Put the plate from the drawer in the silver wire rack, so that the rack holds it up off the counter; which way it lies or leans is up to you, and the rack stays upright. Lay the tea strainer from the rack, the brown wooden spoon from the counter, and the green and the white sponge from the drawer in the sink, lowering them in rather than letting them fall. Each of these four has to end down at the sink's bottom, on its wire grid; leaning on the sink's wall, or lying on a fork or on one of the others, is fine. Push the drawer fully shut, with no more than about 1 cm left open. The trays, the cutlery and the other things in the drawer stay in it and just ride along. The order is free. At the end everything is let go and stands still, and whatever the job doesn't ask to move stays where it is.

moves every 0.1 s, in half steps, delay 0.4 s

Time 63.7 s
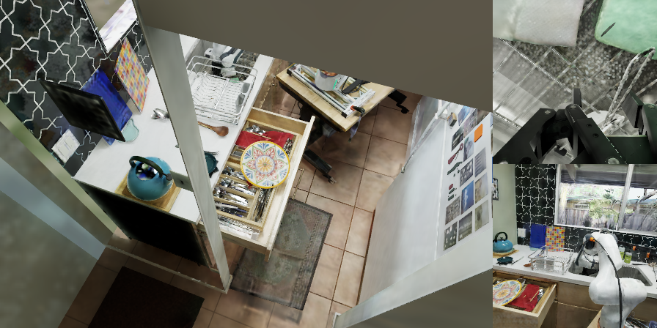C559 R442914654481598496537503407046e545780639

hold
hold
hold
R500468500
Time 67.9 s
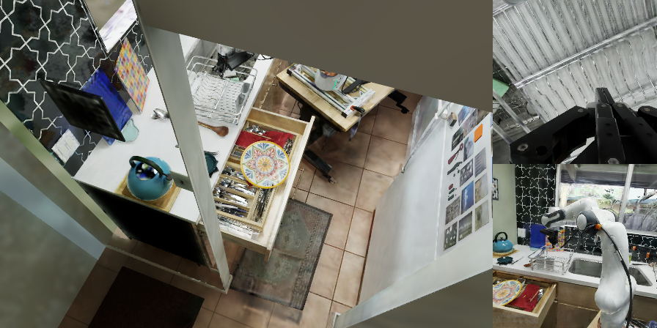C559 R461819566480598505431489428000e583747614

R459508410500518512500
R459508401500520514500
R462508419502516512500
R464512415502516512500
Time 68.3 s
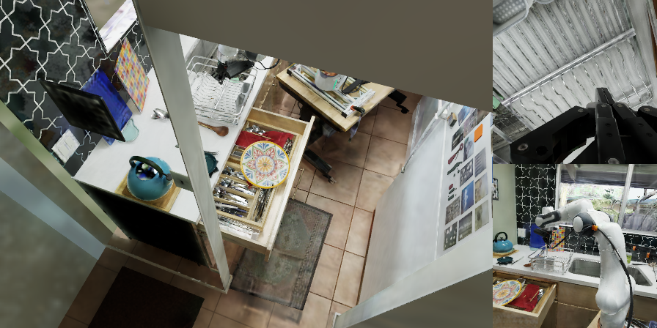C559 R460820554477597505427486433000e580750610

R465514412502518512500
R466516404502520512500
R469516420504516510500
R470524418504516512500
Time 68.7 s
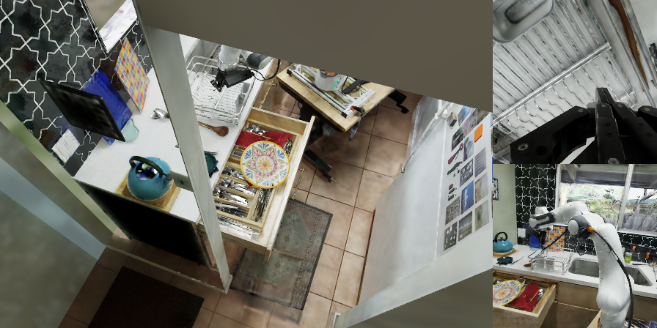C559 R459820542474596505422482440000e578754604

R470530416506518513500
R471536408507522515500
R471532424506518513500
R474544427507516515500
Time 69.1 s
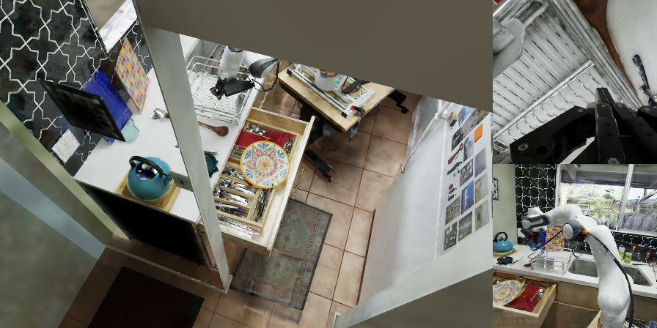C559 R459822530471596506419479446000e575759598

R477556433509518517500
R481568432511520518500
R483558444511516516500
R488568451513514516500
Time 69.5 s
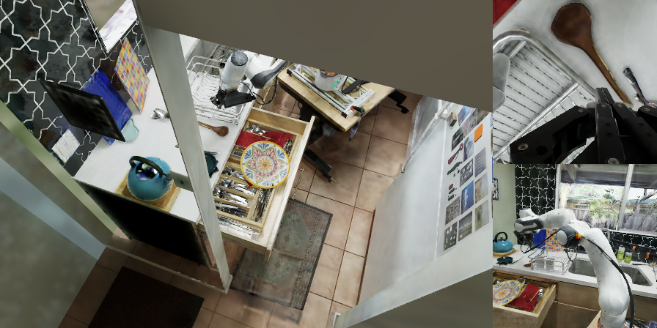C559 R460826519468594509415476453000e573766591

R490570465515514516500
R491570473515514516500
R492566475514514514500
R491548479512510512500
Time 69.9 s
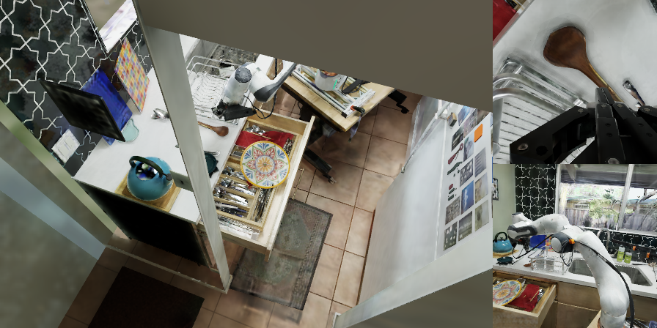C559 R461835511465592515413473459000e572774585

R490540489512508510500
R489532498511508508500
R490530504511508506500
R490526504511506506500
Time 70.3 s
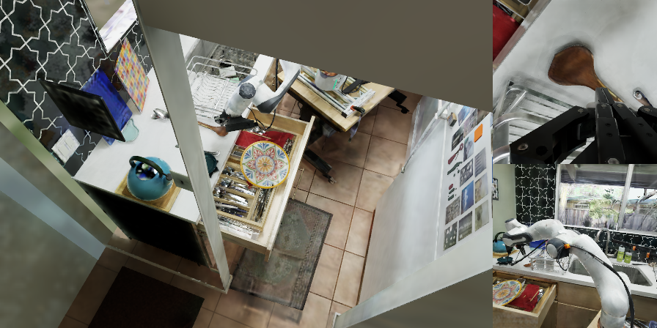C559 R463845508463590523411473463000e572780580

R490526502509504507500
R490526500509504507500
R492526499509504505500
R492526501509504505500
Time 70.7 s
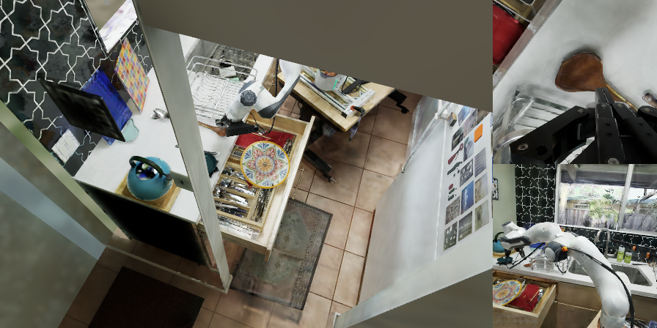C559 R464848510464589527410474465000e572782578

R489520498509502507500
R489516494507502507500
R487512492505500507500
R487510492505500507500
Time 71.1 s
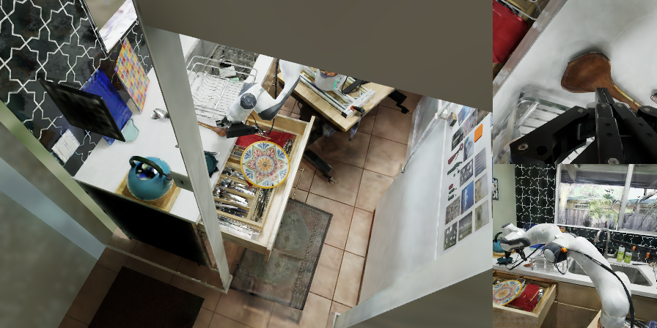C559 R464850511465589530409475466000e572784578

R487510492505500507500
R487510492505500507500
R489508492503500506500
R490504491
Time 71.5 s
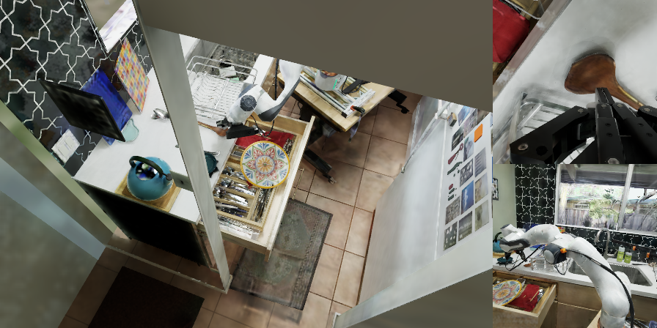C559 R465851511465588531409476466000e572785577

R493498493
R495494497
R498494500
R500496502
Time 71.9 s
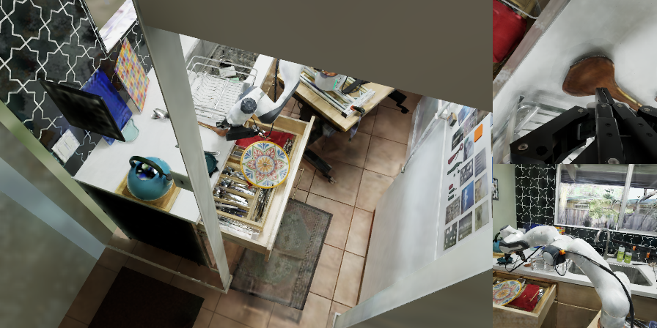C559 R463853511463587533410474466000e571787576

hold
hold
hold
hold
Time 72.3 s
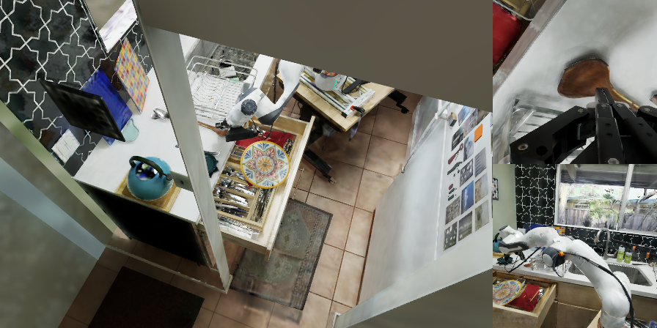C559 R463852510462586533410473466000e571789576

hold
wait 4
R504502499
R504500499
R504500499
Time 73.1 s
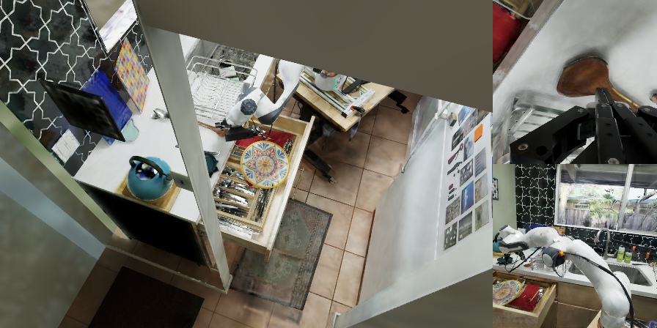C559 R462852510462586533410473466000e571789576

R504500499
R504498499
R504498497
R504498497
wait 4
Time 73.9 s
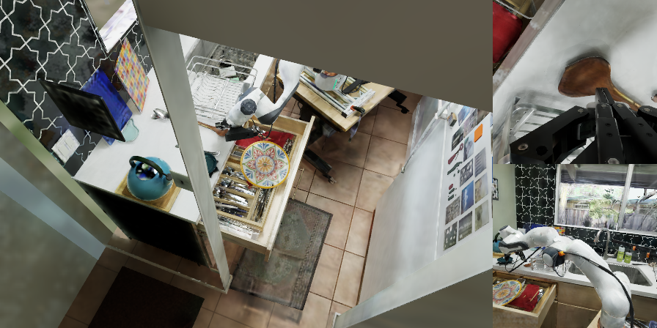C559 R463852510462587533410474466000e571788576

hold
hold
R489518508
R483538517
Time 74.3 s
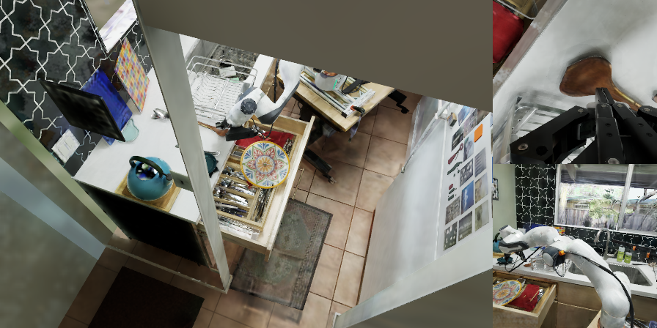C559 R463852511463587533410474466001e571788576

R474544525
R469544532
R473532523
R482524513
R490522504
R495524497
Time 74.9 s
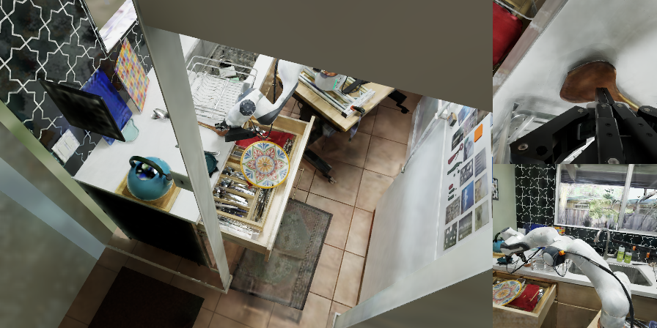C559 R461858513463587533410475466000e570788576

R499520482496498503500
R505516467493500505500
R507512454489500508500
R512514447487502508500
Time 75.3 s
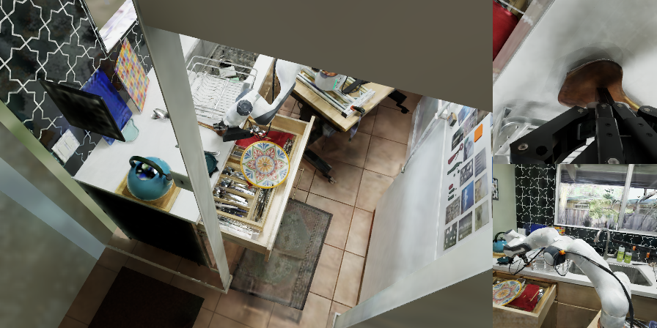C559 R459861515463587533409475466000e570788577

R515516445485504509500
R517516444485504507500
R519516444487504506500
R519516446487504504500
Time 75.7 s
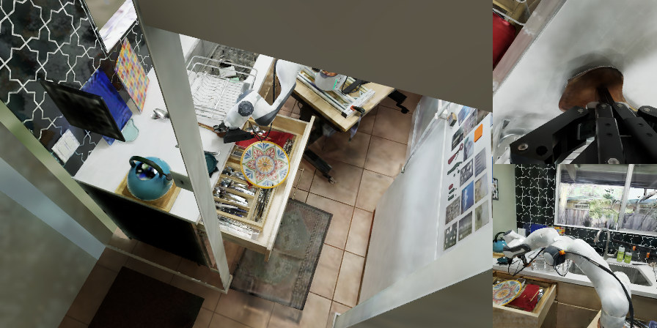C559 R460861511461587529411471466000e570788577

R516518459490504504500
R512518462490504504500
R508518464490506504500
R508518464490504504500
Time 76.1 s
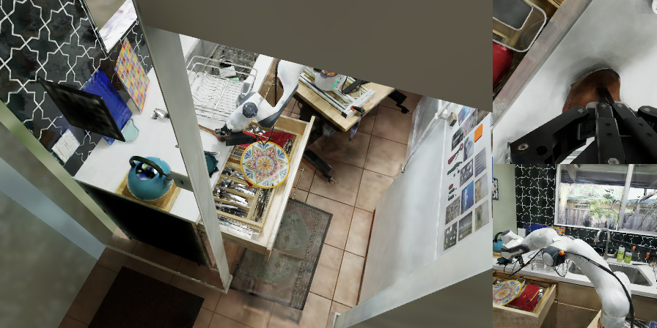C559 R462861503458588523411467468000e571788576

R505518471492504503500
R503518471492504503500
R504518473492504503500
R503518471492504503500
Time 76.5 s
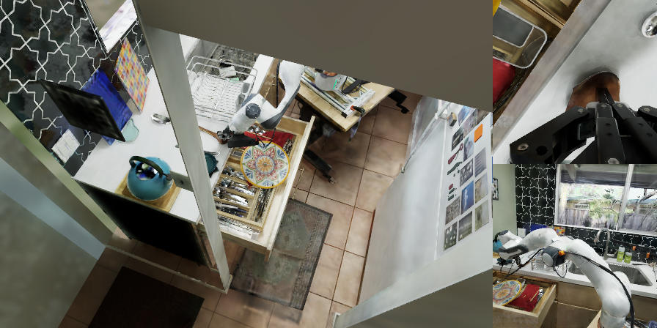C559 R464861499458588520412464470000e572788575

R505518469492504503500
R505518471494504503500
R502518475
R501520482
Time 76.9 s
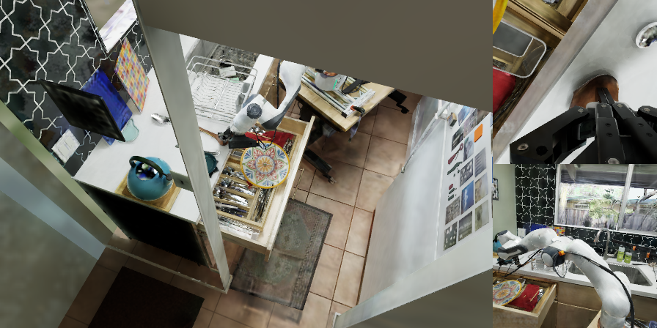C559 R464861497457589517412463471000e573788575

R497520484
R497520484
R497520484
R497518484
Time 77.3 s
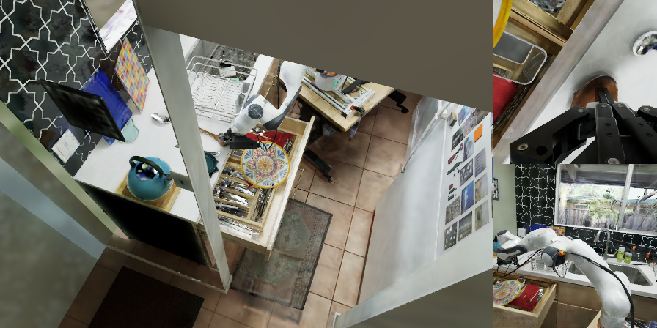C559 R465861495457589516412462472000e573788574

R496518488
R497516492
R496514499
R498514500
